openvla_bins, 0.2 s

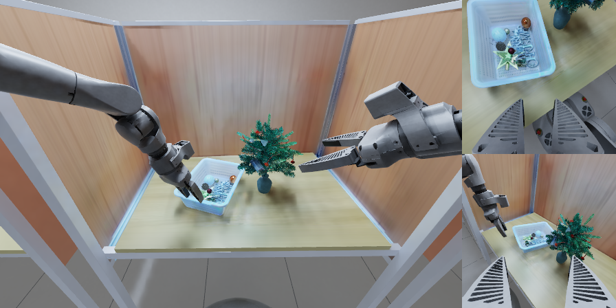R 217 1 475, -52 18 84, 69 -49 53, 119. L -139 157 690, 27 69 67, 85 16 -50, 59. Base. Head 0 30. Camera 695, -1 -86 -51

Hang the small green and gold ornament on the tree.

128 128 128 128 128 128 253 128 128 128 128 128 128 127 136 128 128 128 128
